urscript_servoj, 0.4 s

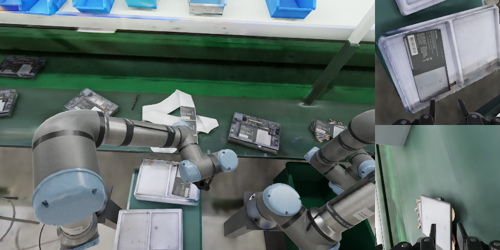R joints -140 -126 -135 42 112 74, 340 -845 46, 75 -33 -58, -53 23 -82, 29. L joints -156 -109 -111 -64 110 -228, 157 -65 41, 21 35 -91, 30 87 40, 30. Camera -193 -28 975, 54 0 -84, 4 -100 3
servoj([-2.4415, -2.1926, -2.3506, 0.7356, 1.9461, 1.2853]) # right
rq_move(171) # right
servoj([-2.7158, -1.9053, -1.9377, -1.1152, 1.9165, -3.9852]) # left
rq_move(168) # left

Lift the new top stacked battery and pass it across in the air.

servoj([-2.4274, -2.2645, -2.2746, 0.7382, 1.9385, 1.2934]) # right
servoj([-2.6947, -1.7012, -2.0719, -0.6577, 2.0541, -3.0884]) # left
rq_move(166) # left
